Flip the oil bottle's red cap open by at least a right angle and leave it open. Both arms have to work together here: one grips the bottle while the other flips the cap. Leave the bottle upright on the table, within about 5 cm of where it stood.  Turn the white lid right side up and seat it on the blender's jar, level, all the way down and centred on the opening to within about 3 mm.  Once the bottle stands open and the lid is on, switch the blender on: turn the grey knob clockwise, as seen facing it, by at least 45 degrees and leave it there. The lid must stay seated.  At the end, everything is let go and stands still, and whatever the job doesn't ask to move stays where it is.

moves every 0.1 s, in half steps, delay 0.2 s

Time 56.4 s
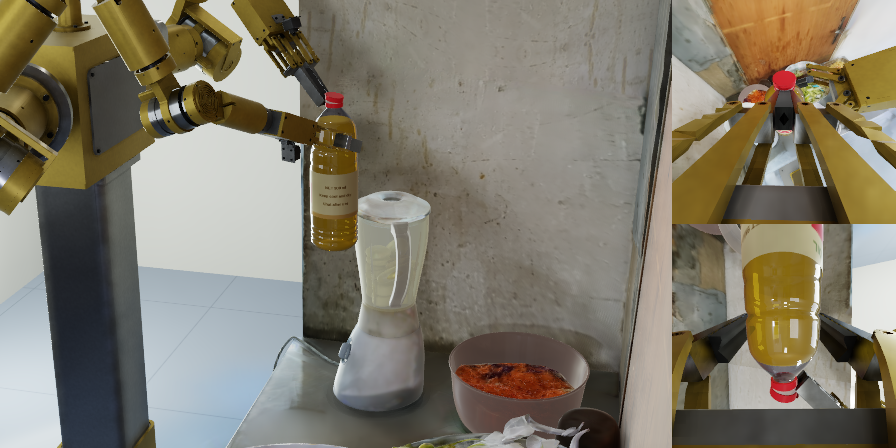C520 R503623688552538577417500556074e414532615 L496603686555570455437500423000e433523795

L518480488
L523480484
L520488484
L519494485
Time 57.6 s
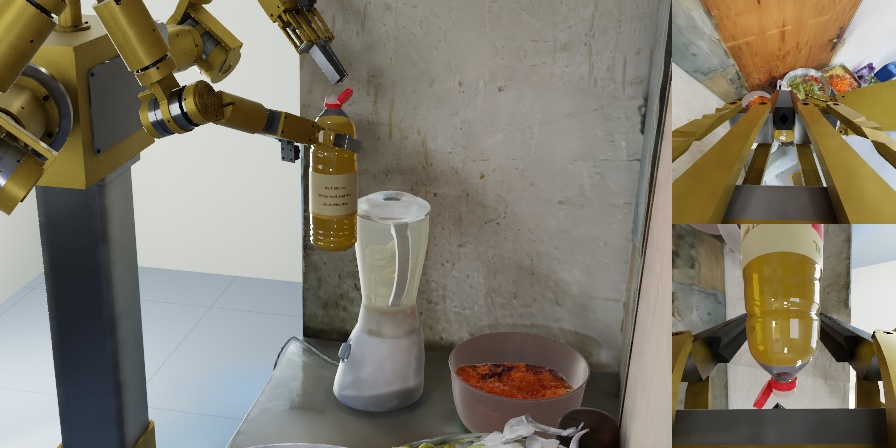C520 R503623688552538577417500556074e414532615 L502592683555571455436500423000e439525792

L494488502
hold
hold
hold
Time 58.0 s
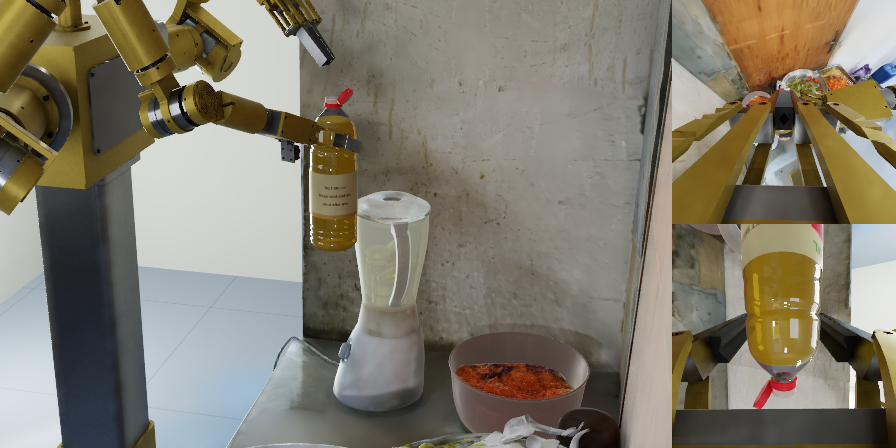C520 R503623688552538577417500556074e416533615 L497586685555570454436500423000e435523796

hold
R503506498e509506496
R516524491503498501490e537520487
R529550482506496501490e573544472
R539584468503494501490e595566462
R537612455501494502490e605586455
R529632444501494504490e603602452
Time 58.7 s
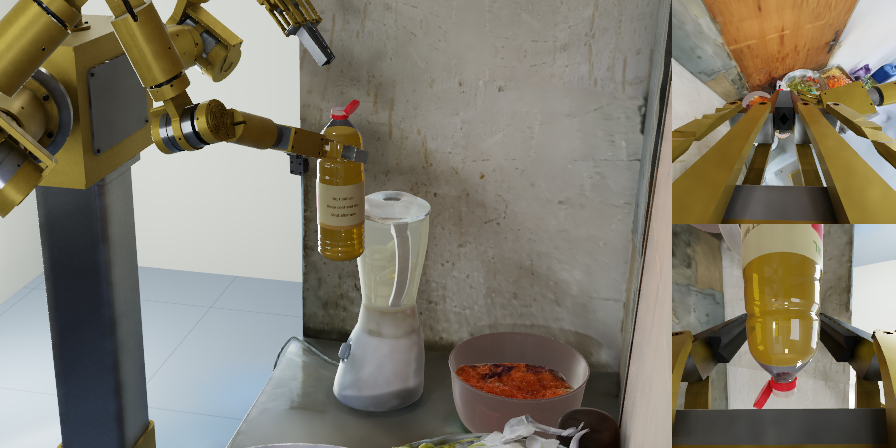C520 R507630686549536579415500553074e424539611 L497586685555570454436500423000e435523796

R518640437499496506490e591608452
R504638439498496504490e573604458
R494614448498496504490e551588465
R493576466e529554478
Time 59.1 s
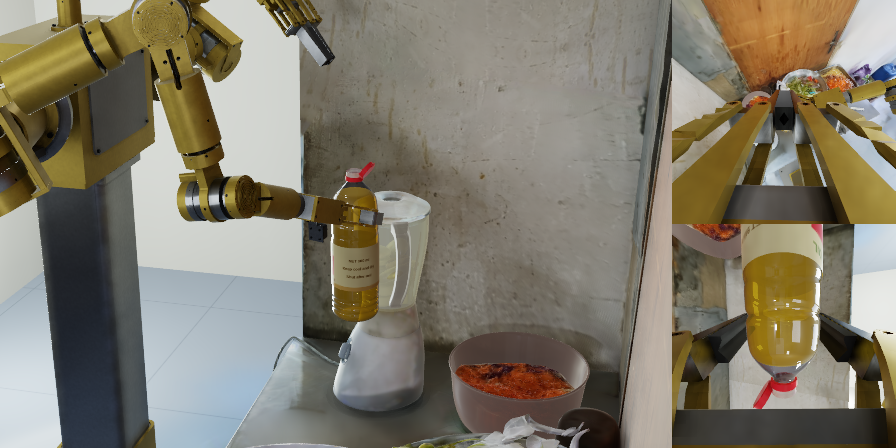C520 R512659673545537582412501548074e444559602 L497586685555570454436500423000e435523796

R495530486e510522490
R499506498
hold
hold
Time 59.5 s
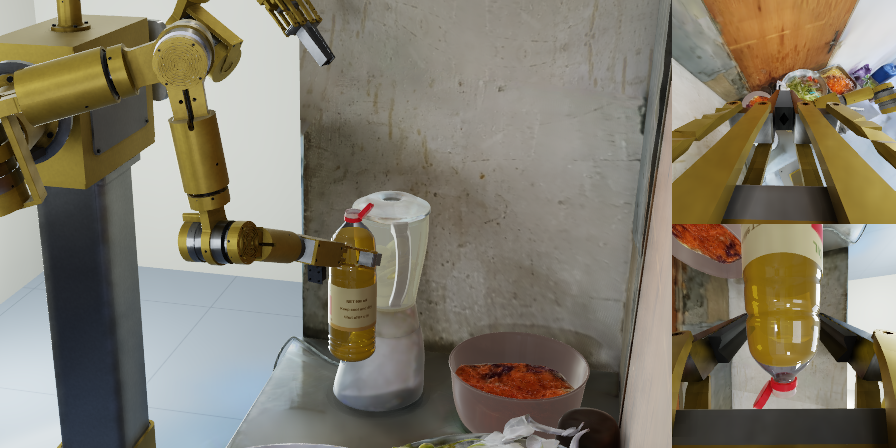C520 R511669669544538581412500548074e449568598 L497586685555570454436500423000e435523796

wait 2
R504504499e501502502
R514512500e507516500
R527526496e515534497
R538538496502498499490e522554493
R544550494e525570490
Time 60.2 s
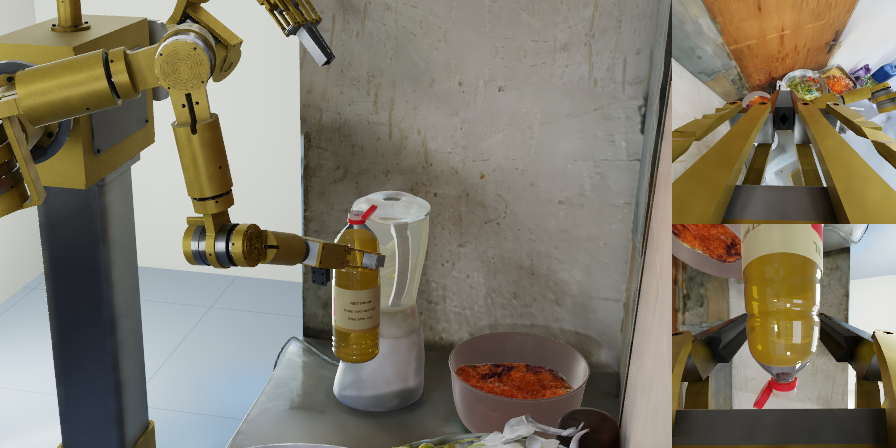C520 R514671669544538582412500547074e451573598 L497586685555570454436500423000e435523796

R544564489503498501490e525584490
R543574488e522594490
R536584485500498500490e518600490
R529586485500496500490e512604489
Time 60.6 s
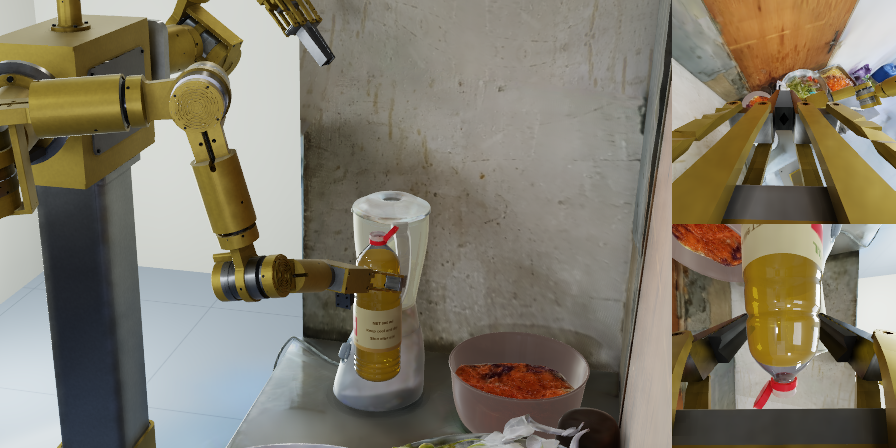C520 R523681668543536583411500546074e455585596 L497586685555570454436500423000e435523796

R517588486498494501490e505602487
R509588484498494501490e499598488
R503582486498494501490e493590490
R493574490497494502490e490578490
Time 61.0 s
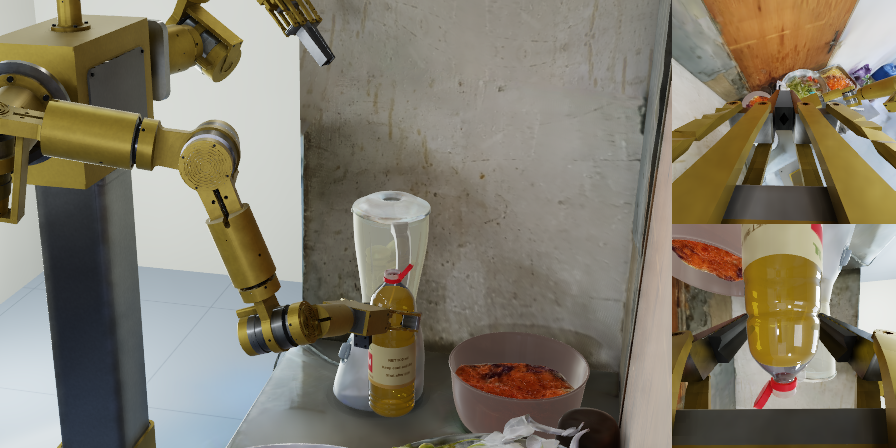C520 R529699665539536585409500542074e457607594 L497586685555570454436500423000e435523796

R490560490e490560492
R492546491497498499490e491546494
R492528496e493528497
R497510499e497512499
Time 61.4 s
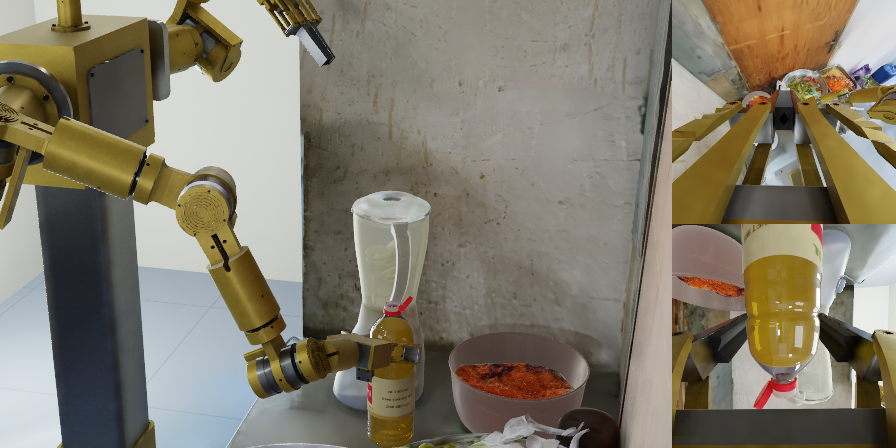C520 R528712663536538585408500539074e455621592 L497586685555570454436500423000e435523796

hold
hold
hold
hold
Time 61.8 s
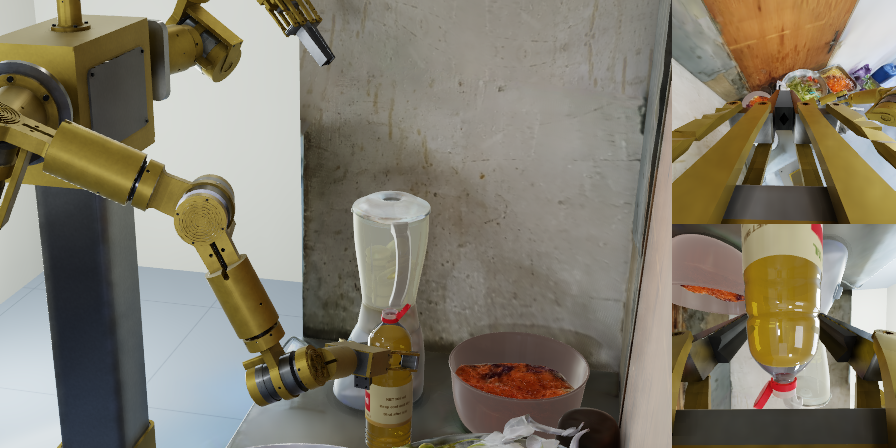C520 R527714663536538585408500539074e455623592 L497586685555570454436500423000e435523796

R500502500
R500504500
R500504500
R500506500501498502490
R502506499
R499508498
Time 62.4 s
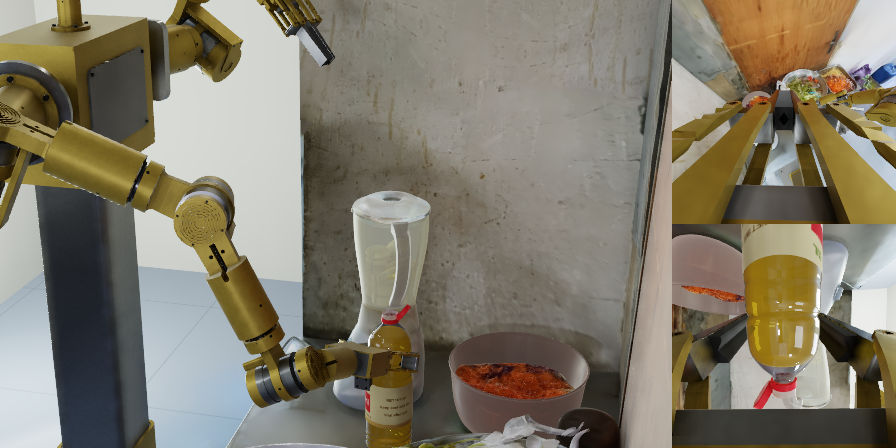C520 R527714663535538585408500538074e454624592 L497586685555570454436500423000e435523796

R499506498
R500504500
R500504500
R500506500
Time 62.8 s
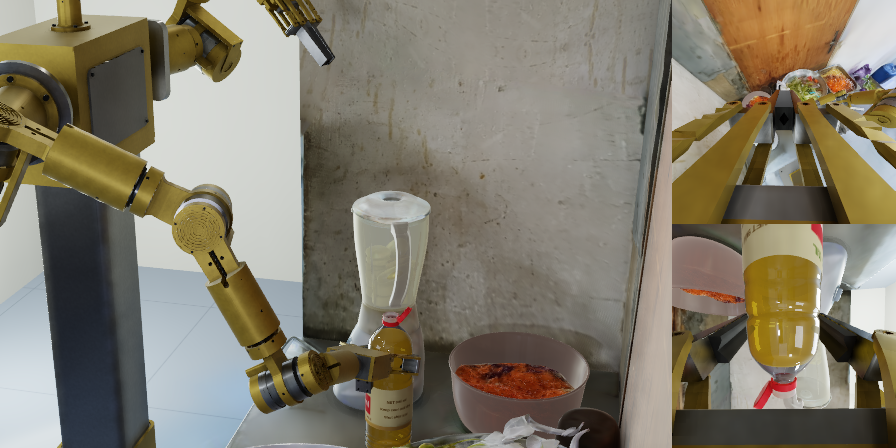C520 R528715663535538586407500538074e454626592 L497586685555570454436500423000e435523796

R500506500
R497506499
R499506498
R500506500
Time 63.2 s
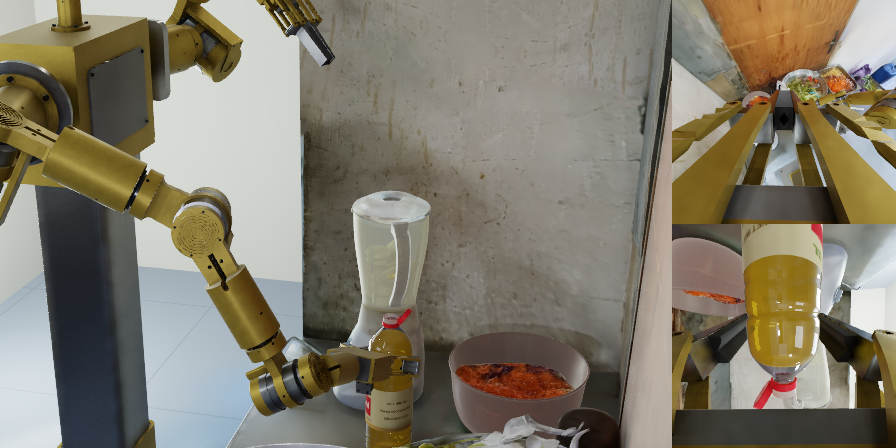C520 R528716663535538586407500538074e453628592 L497586685555570454436500423000e435523796

R498506501
R497506499
R499508498
R500508500
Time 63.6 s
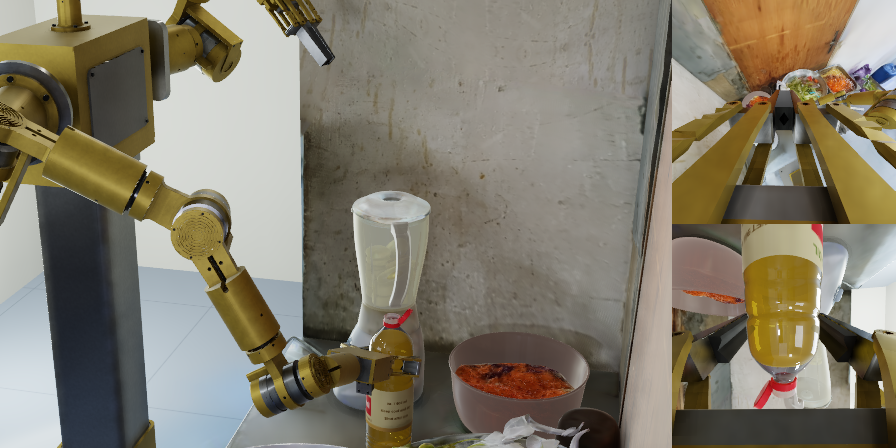C520 R528716663535537586407499538074e453628592 L497586685555570454436500423000e435523796

R497508499
R500500500
R500500500
hold
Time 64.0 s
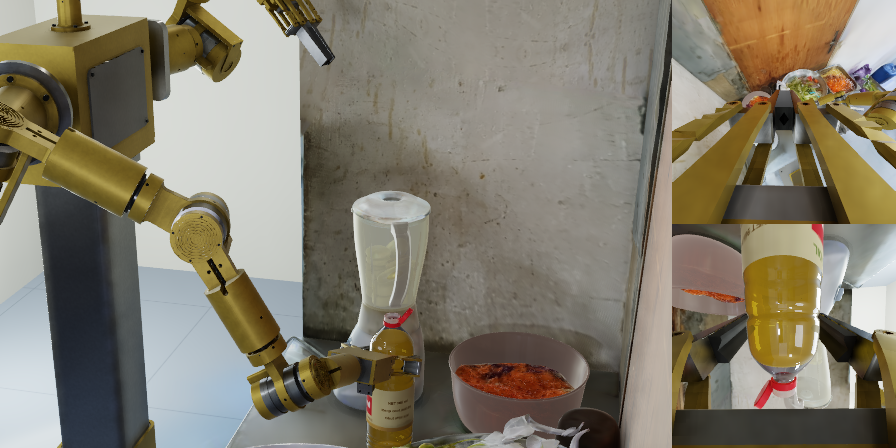C520 R528716664535537586407499538074e453629592 L497586685555570454436500423000e435523796

hold
R499504498500500500518
R497504499500500500518
R500502500500500500515
R500500500500500500505
hold
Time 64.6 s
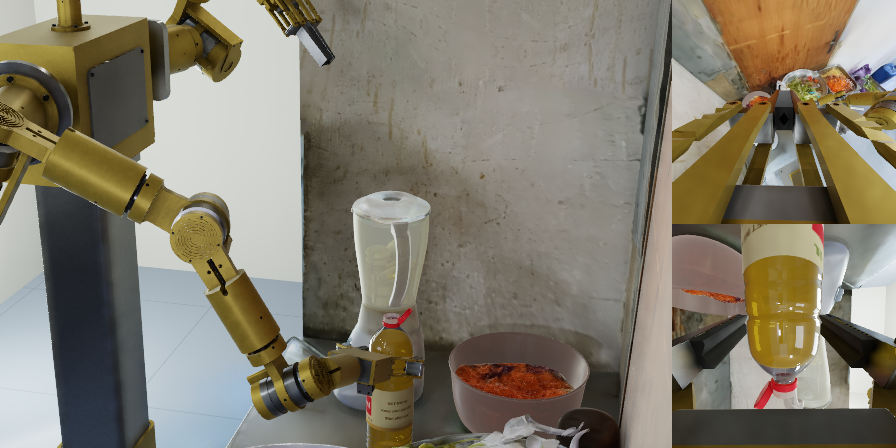C520 R528716664535537586407500538088e453629592 L497586685555570454436500423000e435523796

hold
hold
R496494491
R491490480
R493486476
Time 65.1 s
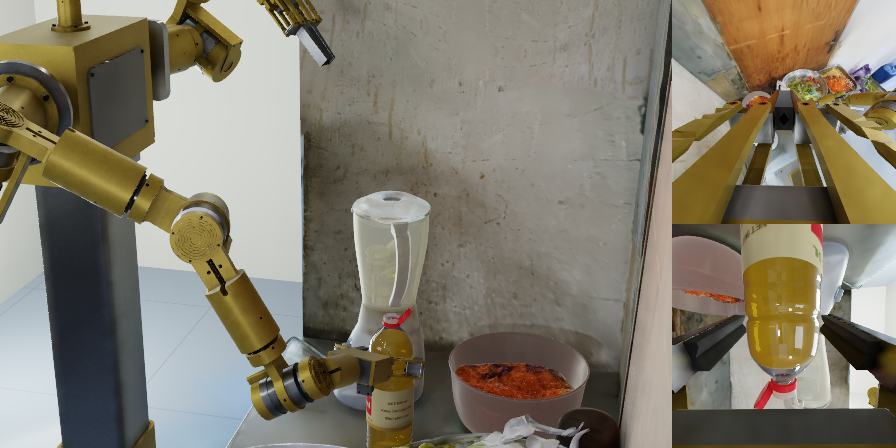C520 R527717663535537586407500538090e453629591 L497586685555570454436500423000e435523796

R495486475
R495486475
R496492483
R496490483
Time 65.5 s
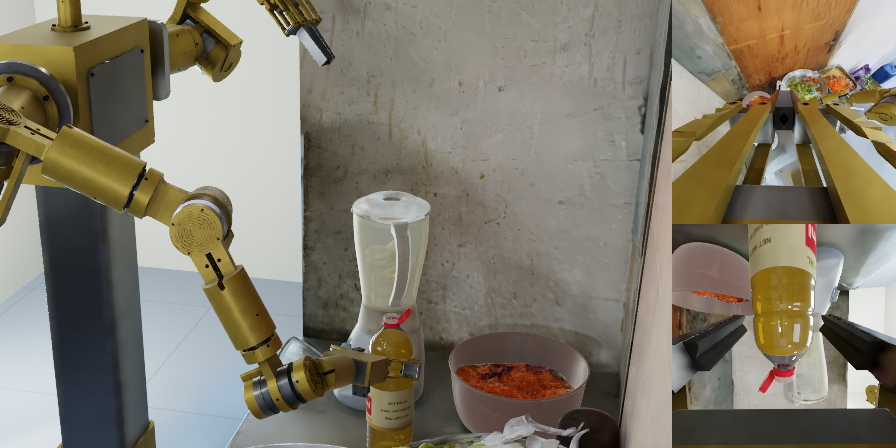C520 R526714658535537586407500538090e453625589 L497586685555570454436500423000e435523796

R493488478
R492486474
R492486474
R493488476
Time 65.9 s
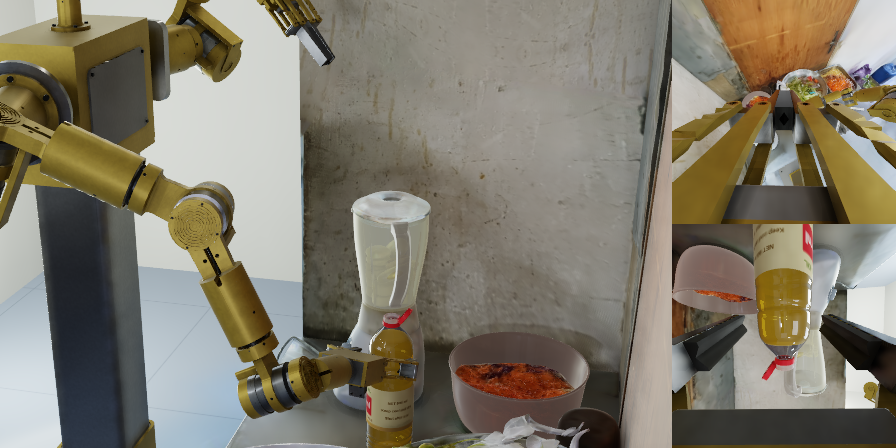C520 R524712654535537586408499538090e454622587 L497586685555570454436500423000e435523796

R493488478
R494490480
R494490480
R495494486
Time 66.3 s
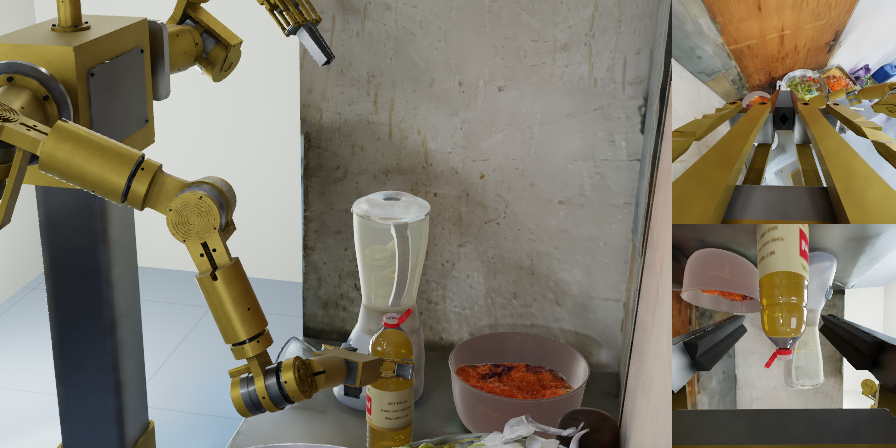C520 R523709649535537586408499538090e454619584 L497586685555570454436500423000e435523796

R497494488
R497492488
R497492488
R497494488
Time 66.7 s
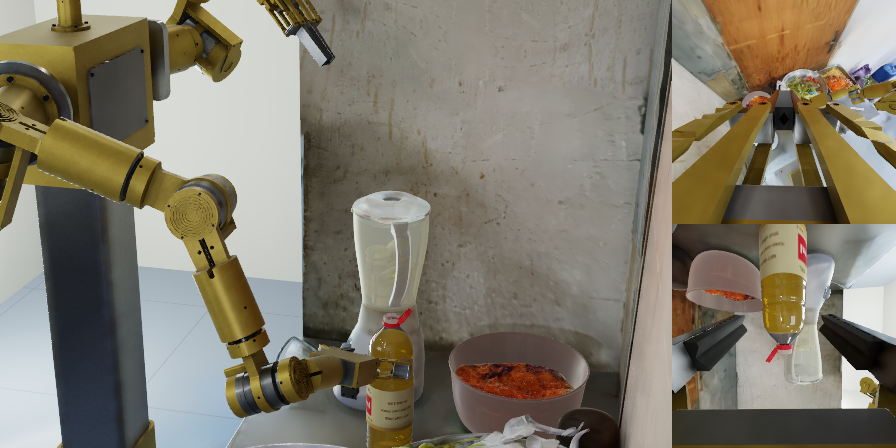C520 R521708647535537586408500538090e454617582 L497586685555570454436500423000e435523796

R497494488
R498494489
R497496492
R497496492
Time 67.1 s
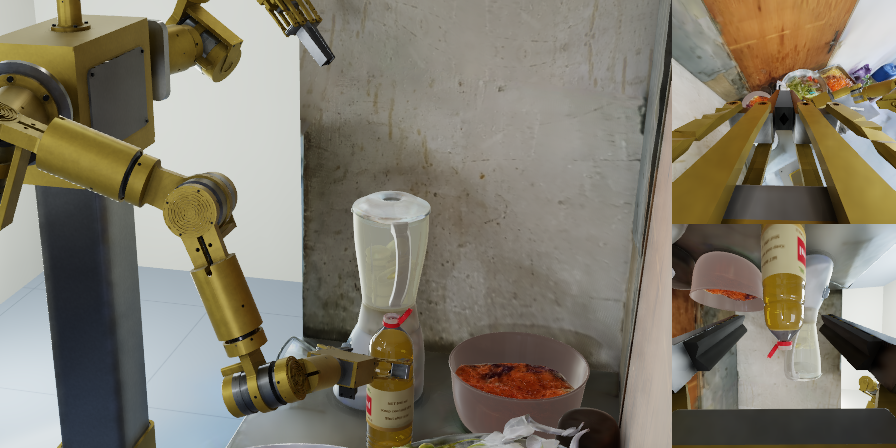C520 R521706644535537586408500538090e454616581 L497586685555570454436500423000e435523796

R497496492
R498496494
R498496494
R498496494
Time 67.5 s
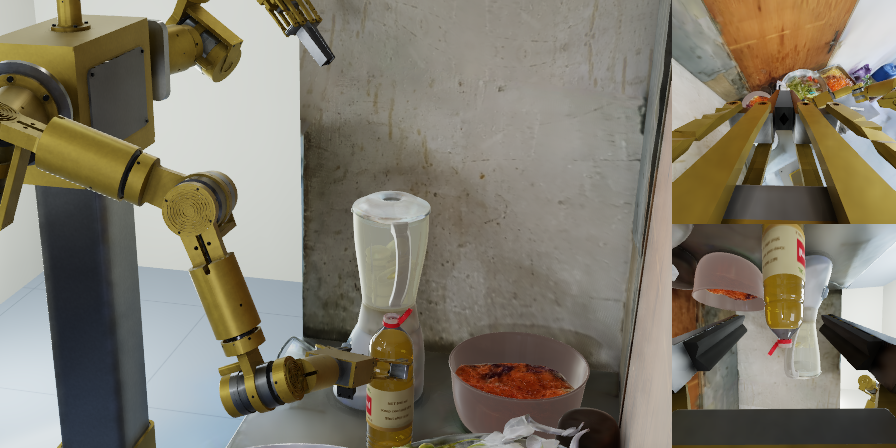C520 R520706643535537586408500538090e453615580 L497586685555570454436500423000e435523796

R499498496
R499498496
R499498496
R499498496
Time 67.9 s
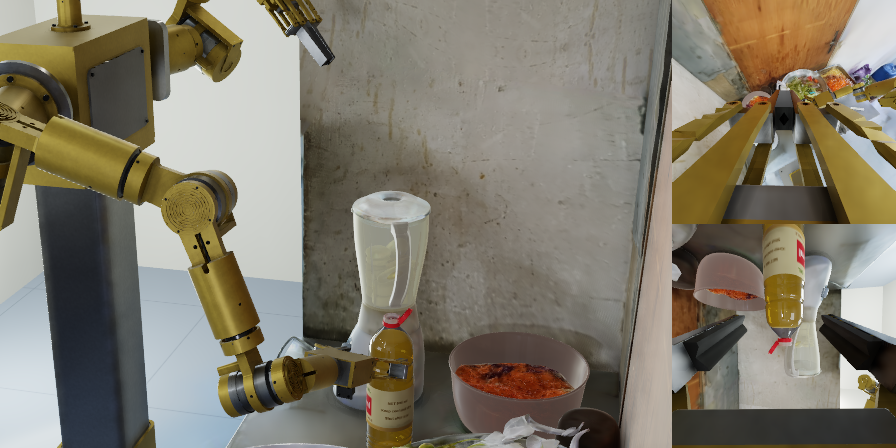C520 R520705642535537586408500538090e453615580 L497586685555570454436500423000e435523796

R498498497
R497498495
R499496496
R499496496
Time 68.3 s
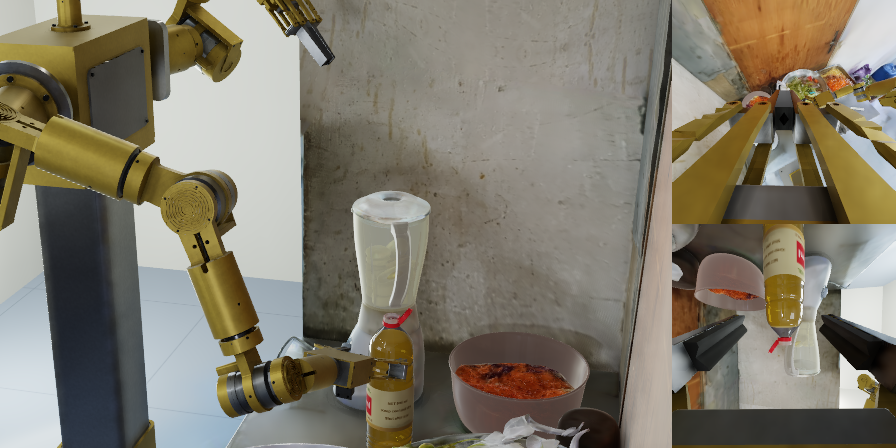C520 R519705641535537586408500538090e453614579 L497586685555570454436500423000e435523796

R498498497
R499498496
hold
hold
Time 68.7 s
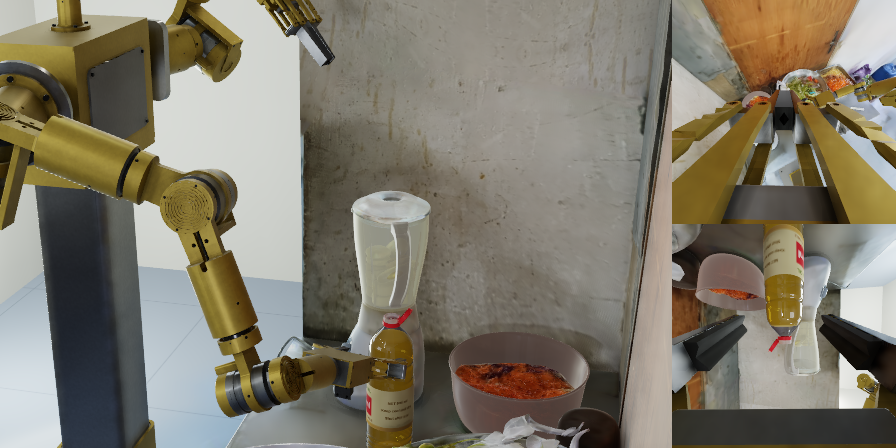C520 R519704640535537586408500538090e453614579 L497586685555570454436500423000e435523796

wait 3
R498500501503502501500e499502498
R498496508510508500500e498508497
R497494517519516499500e495516496
R496494522524524500500e492524496
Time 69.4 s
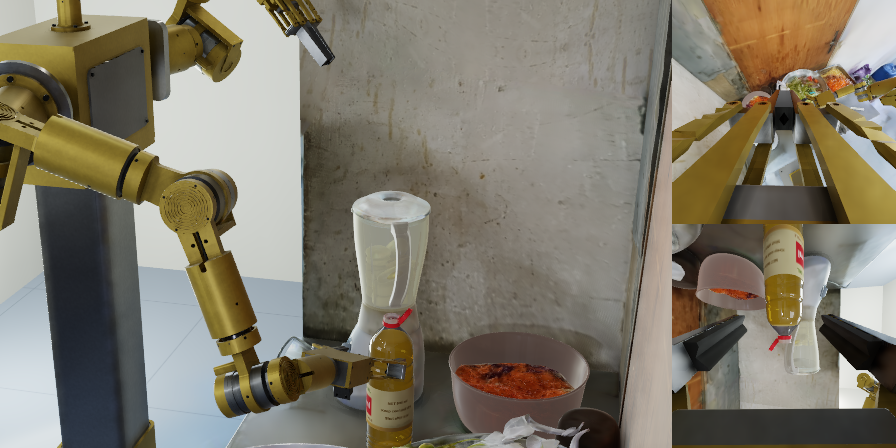C520 R519703641537535586408499540090e453615578 L497586685555570454436500423000e435523796

R493496522528532502500e491530494
R491498518532540505500e488538493
R485510513530544509500e485544493
R478520510526546514500e484544494
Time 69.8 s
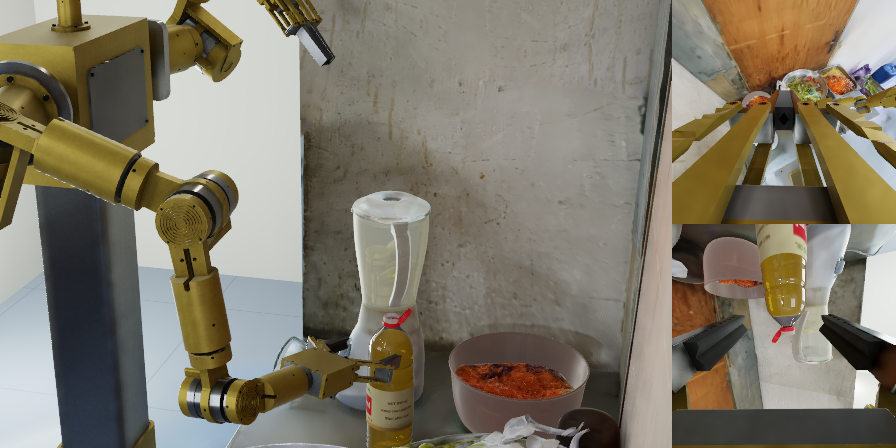C520 R519702645554519582418492556090e451619577 L497586685555570454436500423000e435523796

R468526510522548519500e482546495
R451534514519546524500e481546496
R439540520515540529500e480548499
R428538530511534531500e480544499
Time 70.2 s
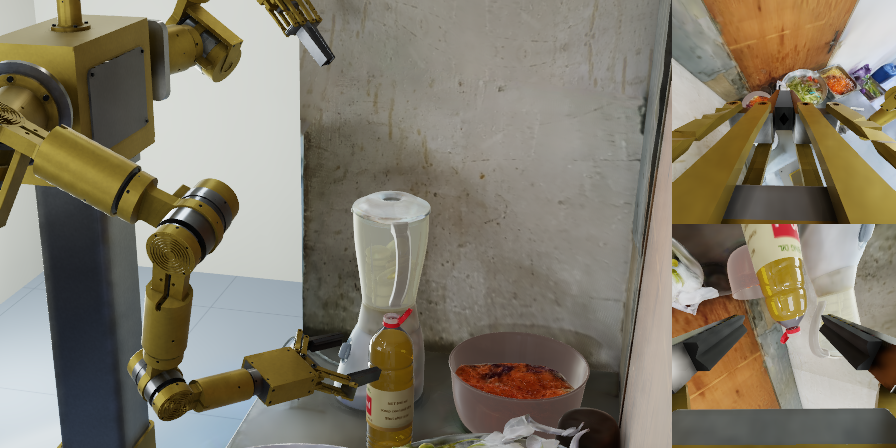C520 R512707647580514558447471580090e448629576 L497586685555570454436500423000e435523796

R423530536509526530500e481540501
R420524543507518532500e481534501
R426516544505512528500e484528501
R435506540504508524500e487524502
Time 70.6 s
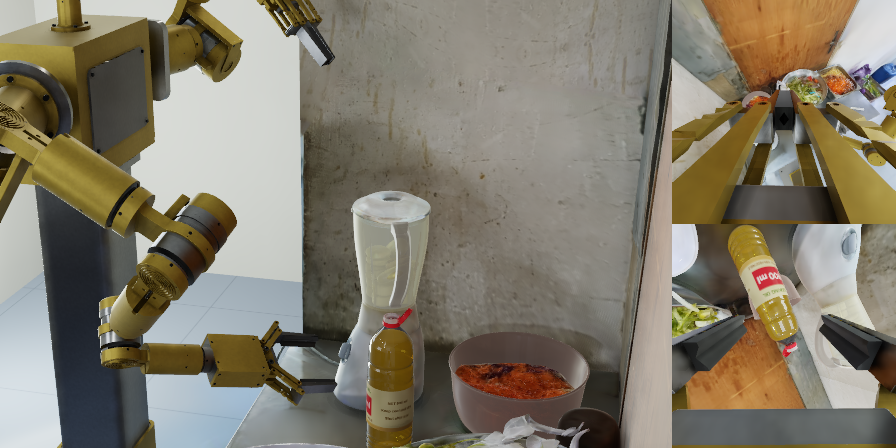C520 R498714653586528543470460586090e444637576 L497586685555570454436500423000e435523796

R449502532502504518500e490518500
R472498519501500509500e494510499
R490500507e497502499
hold
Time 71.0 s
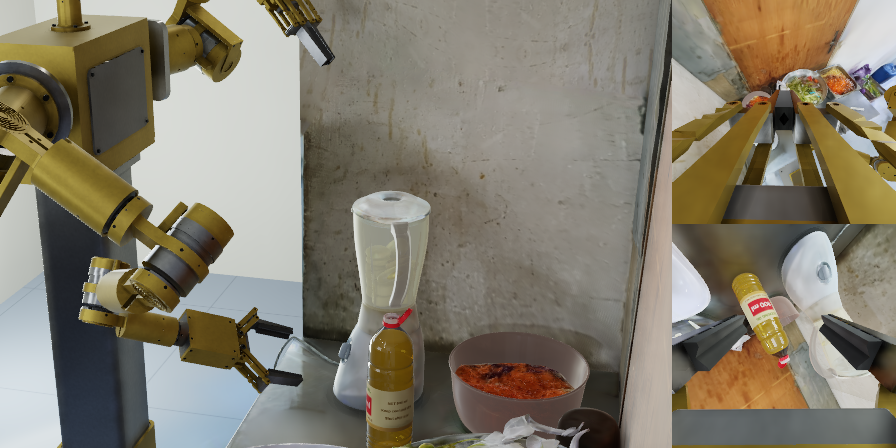C520 R486715661582540540481454587090e442641576 L497586685555570454436500423000e435523796

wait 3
R504504502498500501500e501502504
R516514509490500500500e504502517
R533526516481500496500e511504534
R544534528474498498500e514502549
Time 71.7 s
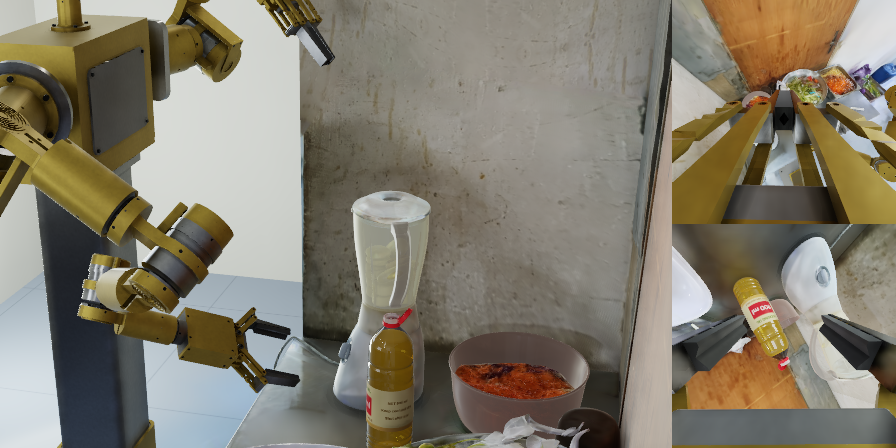C520 R486717660582542539481456588090e442641578 L497586685555570454436500423000e435523796

R552540540468498500500e517498561
R557538548468498503500e518496572
R552538562470498506500e518492580
R546532570472498509500e515490586
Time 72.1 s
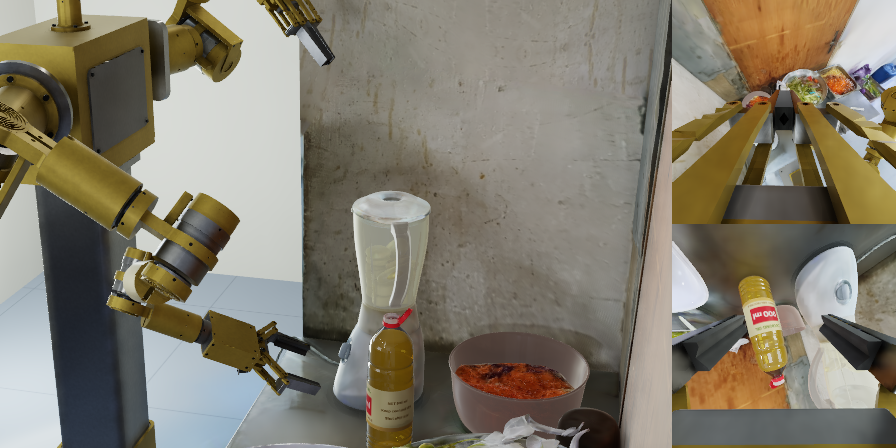C520 R497727667581551528480480596090e445641590 L497586685555570454436500423000e435523796

R529526585477496516500e511486587
R514520592482494520500e507482585
R501512601487494521500e503482583
R490504602492492520500e498482579
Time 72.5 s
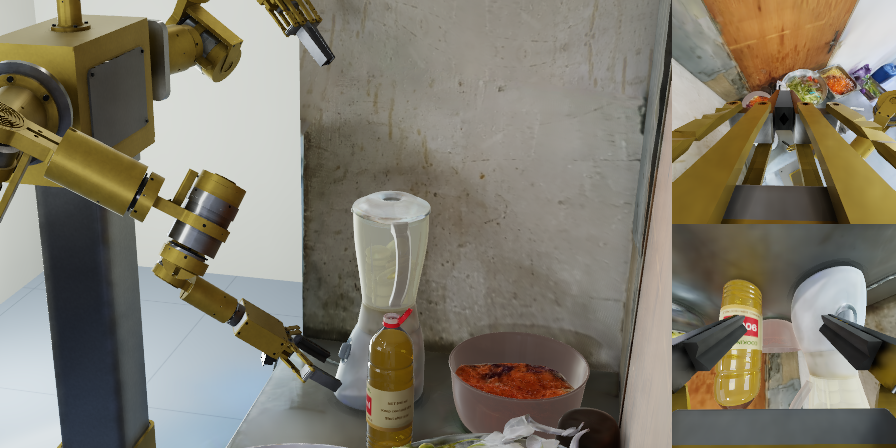C520 R503734679575563519478497598090e447639605 L497586685555570454436500423000e435523796

R478498600496492519500e496482568
R477494586500494517500e495484557
R479492568502494513500e495486542
R488492542500496507500e497492524
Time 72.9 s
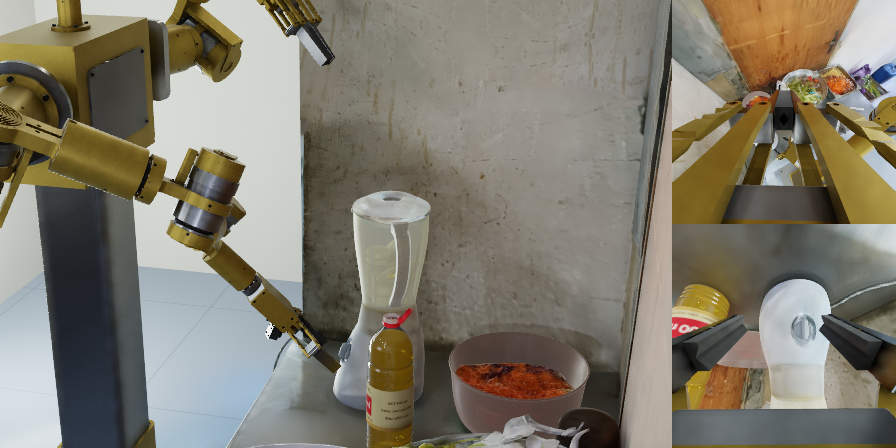C520 R500736701562577519473498596090e447636620 L497586685555570454436500423000e435523796

R497496517e498498511
R499498506
hold
hold
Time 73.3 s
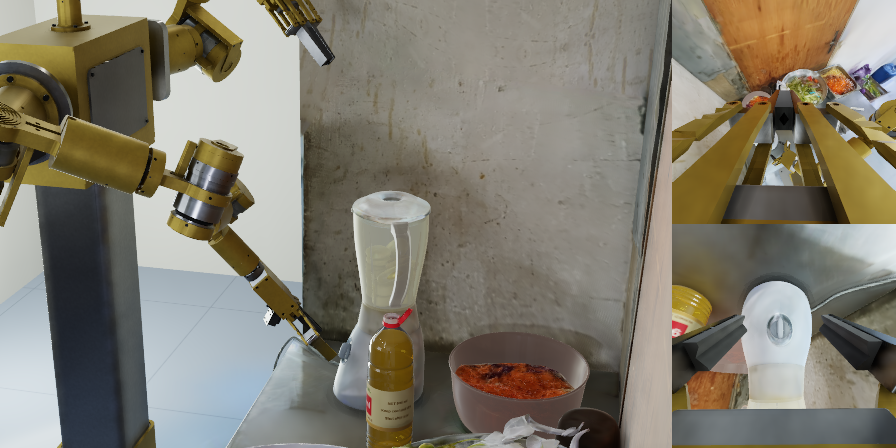C520 R498735706559578520471497596090e447634625 L497586685555570454436500423000e435523796

hold
R500500500500500500477
R503500501500500500477
R504500499500500500484
R504500499500500500475e496516491
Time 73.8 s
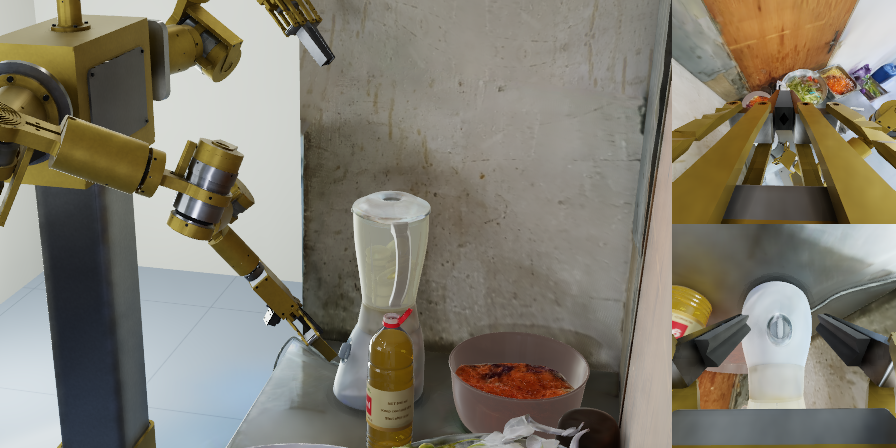C520 R498735706559578520471498596067e447635625 L497586685555570454436500423000e435523796

R503500498500500500477e495520489
R499506496501502502486
R503504498500500500476
R504500499500500500476
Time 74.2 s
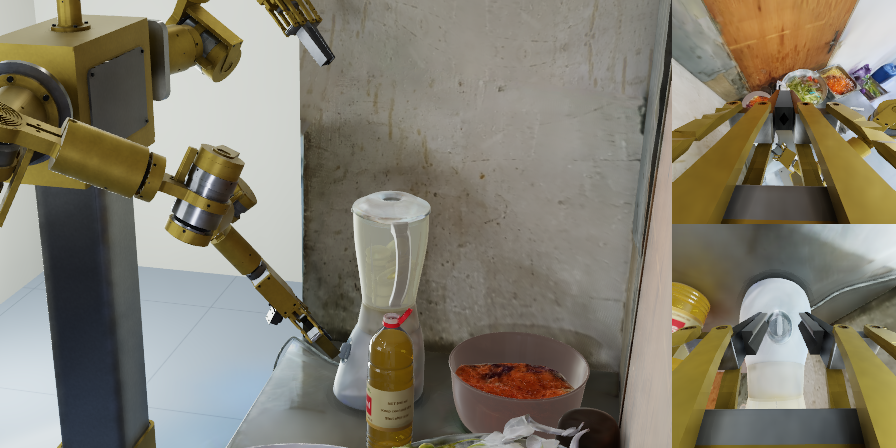C520 R499735707559578520471497596041e446636624 L497586685555570454436500423000e435523796

R505500497500502500486
R506500498e494518492
R506502501e493520490
R500508500
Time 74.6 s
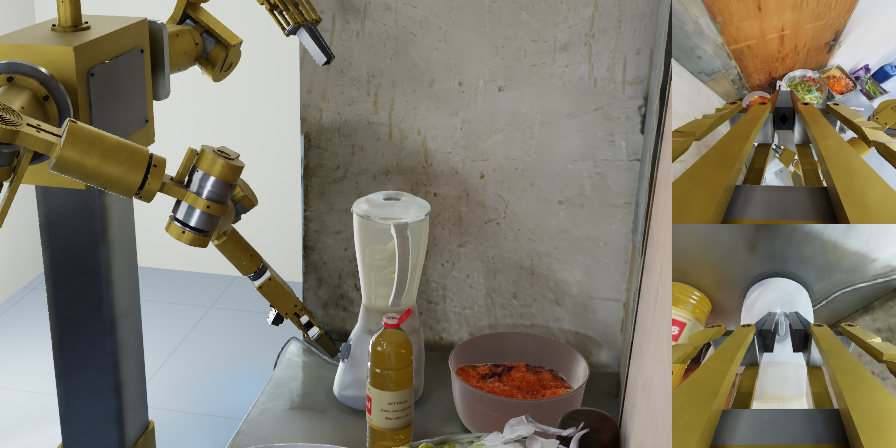C520 R500735707559578520471498596016e446637624 L497586685555570454436500423000e435523796

R502504499
R504502499
R506502501
R504502499e495514493
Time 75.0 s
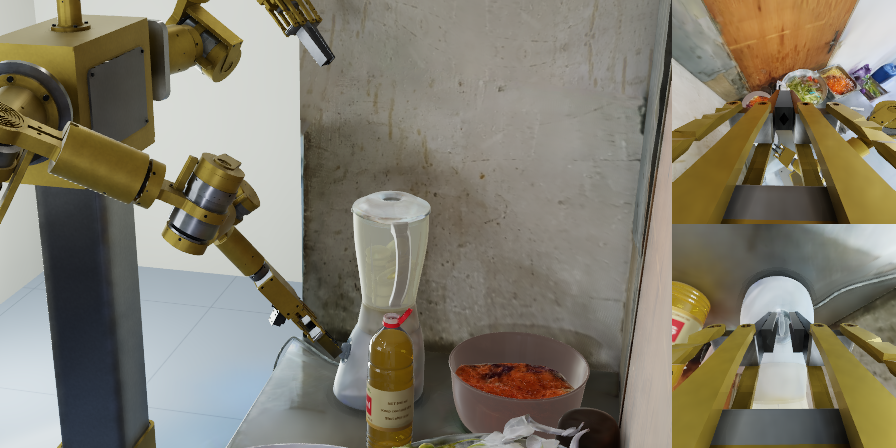C520 R501735707559578520471497596016e445640623 L497586685555570454436500423000e435523796

R503502501e494516492
R502504499
R503502501
R504502499
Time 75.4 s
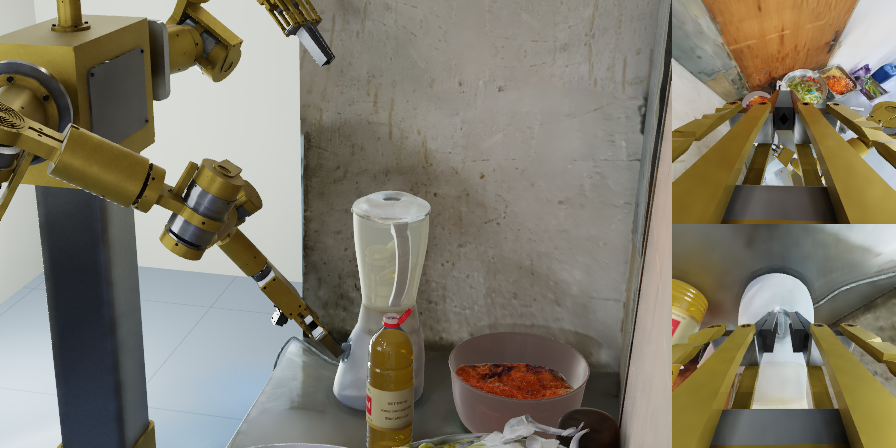C520 R502735707559578520471497596016e444641623 L497586685555570454436500423000e435523796

R506502501
R504502499
R503502501e494514495
R500500500
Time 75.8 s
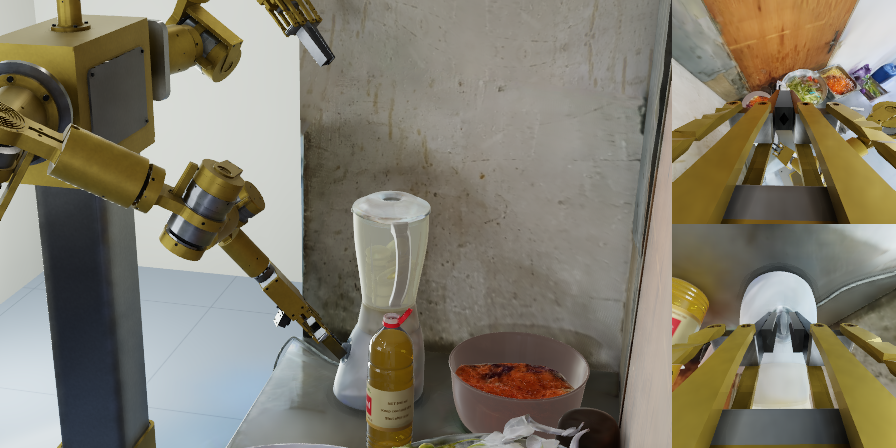C520 R503736707559578520472498596016e444642623 L497586685555570454436500423000e435523796

R500500500
hold
R502498499
R499498498
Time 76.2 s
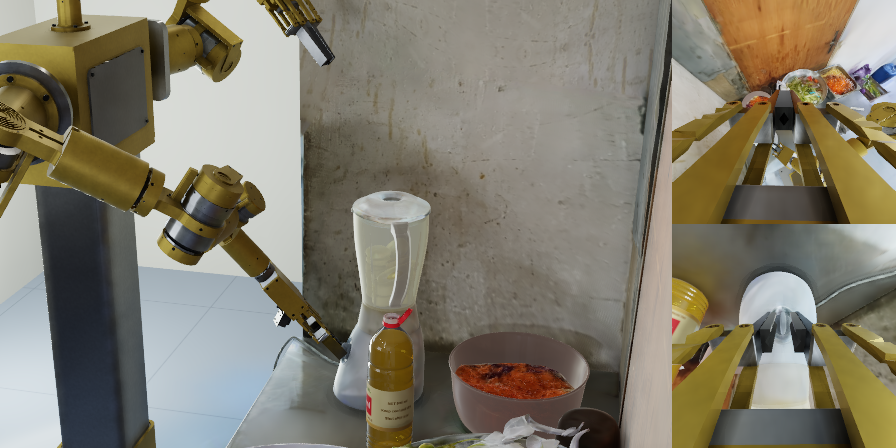C520 R503736707559578520471497596018e443643623 L497586685555570454436500423000e435523796

hold
R499500498499500498491
R499500498499500498491
R498500501500500500495
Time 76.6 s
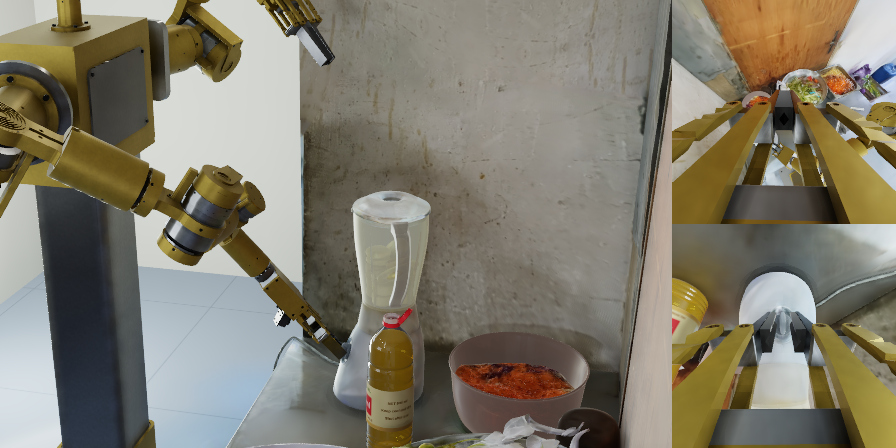C520 R503736707559578519471498596015e443643623 L497586685555570454436500423000e435523796

hold
hold
hold
R502500499500500500505
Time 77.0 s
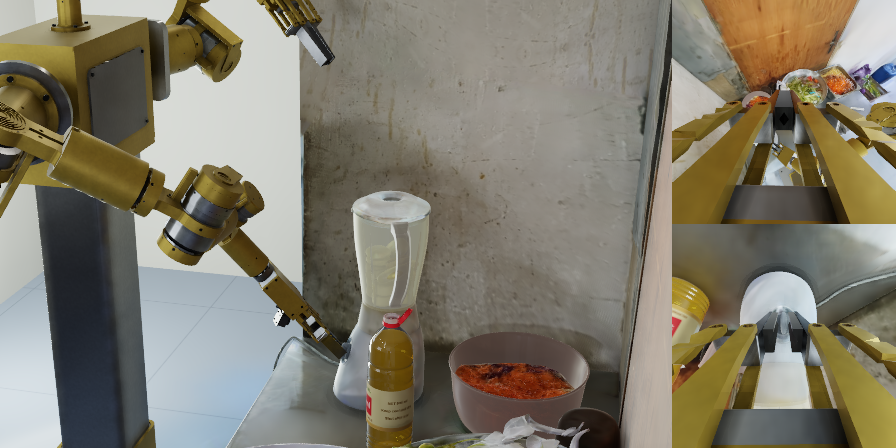C520 R503736707559578519471498596014e443643622 L497586685555570454436500423000e435523796

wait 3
R500500500515504504500
R498500501529510507500
R503502491532514507500
R502504492532512507500
R500504490532512507500
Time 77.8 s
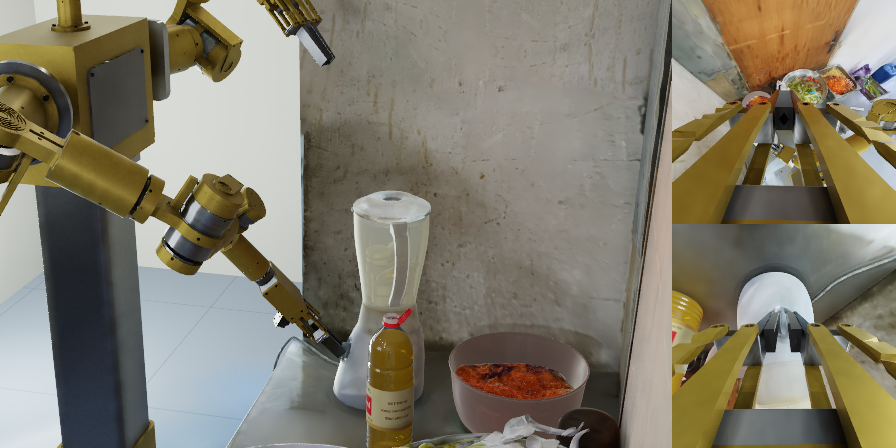C520 R503735708558577528476483596012e443645615 L497586685555570454436500423000e435523796

R500504490532514507500
R500504490532514507500
R499506491532512507500
R500506490531512510500
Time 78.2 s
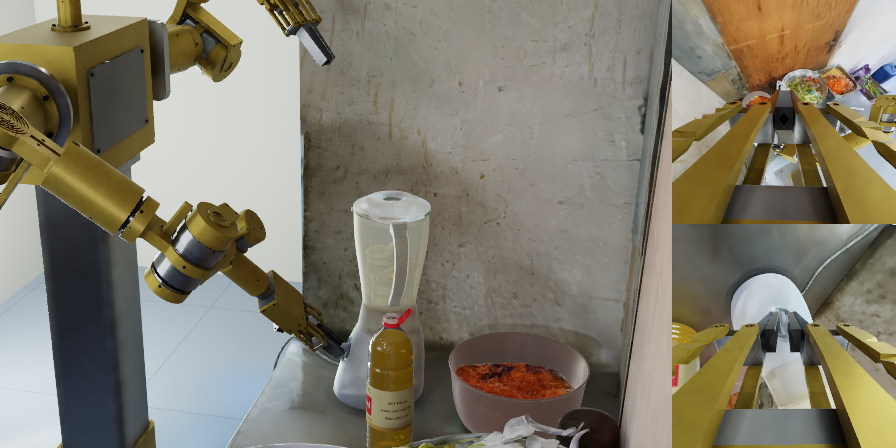C520 R503735708557571541487458590011e441651603 L497586685555570454436500423000e435523796

R499508488531514510500
R500506490532514507500
R497508492532512507500
R497508492532512507500
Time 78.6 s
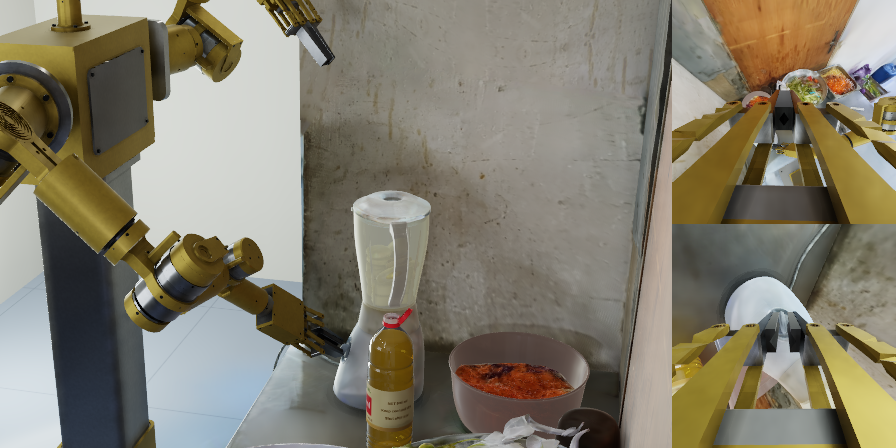C520 R503735708557562553498436577011e434658593 L497586685555570454436500423000e435523796

R497508492531514510500
R497510492531514510500
R498508494531512510500
R495508493531514510500
